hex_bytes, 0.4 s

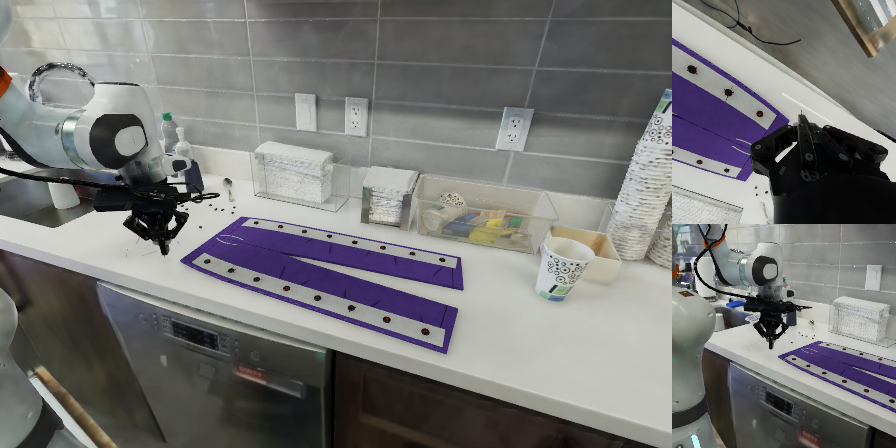R -377 425 644, 0 100 1, -99 0 -16, 1. Camera 481, 1 49 87, 100 -1 0

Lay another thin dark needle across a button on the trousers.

8BE56A8057FA8089E2FFF
